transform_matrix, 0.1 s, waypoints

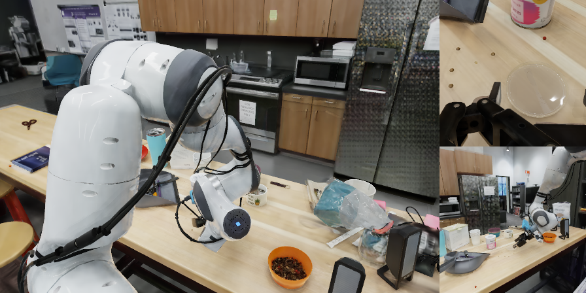R 525 84 32, 60 55 -58, 68 -73 1, 89. Camera -152 -312 679, 80 42 -43, 45 -89 -3
matrix: 0.419 0.681 0.601 0.525 0.396 -0.732 0.554 0.084 0.817 0.006 -0.576 0.032; gripper: 0.089

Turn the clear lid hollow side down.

matrix: 0.426 0.679 0.597 0.526 0.397 -0.734 0.551 0.086 0.813 0.002 -0.582 0.031
